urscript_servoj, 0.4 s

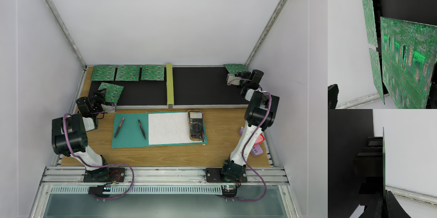R joints -20 126 80 24 -21 -98, 584 -457 113, 93 3 -36, 36 1 93, 2. L joints 17 95 30 42 30 102, 413 343 109, 91 -24 -32, -31 9 -95, 88. Camera -164 7 950, 51 0 -86, 0 -100 0
servoj([-0.3544, 2.1993, 1.3881, 0.4160, -0.3632, -1.7087]) # right
rq_move(248) # right
servoj([0.2992, 1.6506, 0.5242, 0.7371, 0.5179, 1.7846]) # left
rq_move(1) # left

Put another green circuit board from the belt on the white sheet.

servoj([-0.3519, 2.2085, 1.3723, 0.4592, -0.3809, -1.7027]) # right
rq_move(255) # right
servoj([0.2980, 1.6709, 0.5450, 0.7247, 0.4941, 1.7701]) # left
rq_move(0) # left
